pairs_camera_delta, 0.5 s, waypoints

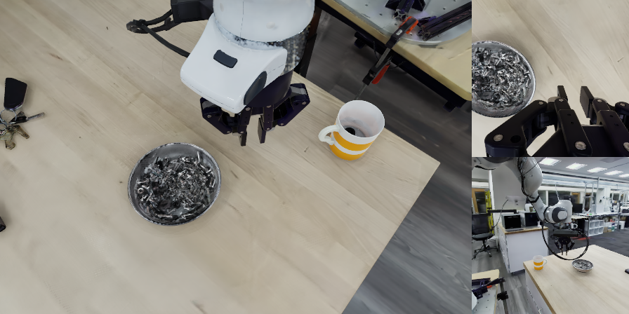R 23 -32 497, -1 46 89, 99 -14 9, 23. Camera 548, -1 -46 -89

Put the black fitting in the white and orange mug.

position x=-149 y=+61 z=+3 rotation rx=+0.1 ry=-0.8 rz=-4.1 grip=+1
